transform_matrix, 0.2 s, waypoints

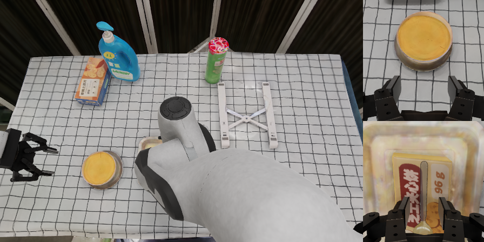R 405 27 68, -10 -1 -100, -99 -10 10, 34. L 335 410 154, 5 -50 -87, -100 -10 0, 55. Camera 227 -13 839, 38 5 -92, 10 -100 -2
right matrix: 0.102 -0.990 -0.099 0.405 -0.995 -0.102 -0.006 0.027 -0.004 0.099 -0.995 0.068; gripper: 0.034
left matrix: 0.087 -0.995 0.048 0.335 -0.862 -0.099 -0.496 0.410 0.499 0.002 -0.867 0.154; gripper: 0.055

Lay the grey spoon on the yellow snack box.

right matrix: 0.104 -0.990 -0.100 0.405 -0.995 -0.103 -0.011 0.019 0.001 0.101 -0.995 0.112
left matrix: 0.087 -0.995 0.048 0.335 -0.862 -0.100 -0.497 0.410 0.499 0.002 -0.867 0.154
